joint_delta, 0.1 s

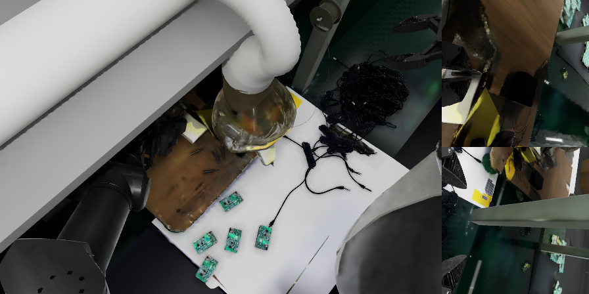R joints 31 -7 -60 -139 -1 43 77, 270 -454 230, 76 28 -59, 35 -94 1, 92. L joints 94 146 60 -79 76 3 -16, 550 8 110, 29 -71 -64, -93 -37 0, 7. Camera 191 226 855, 27 -29 -92, -73 -69 0

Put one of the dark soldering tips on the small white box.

L501500501502500498497511
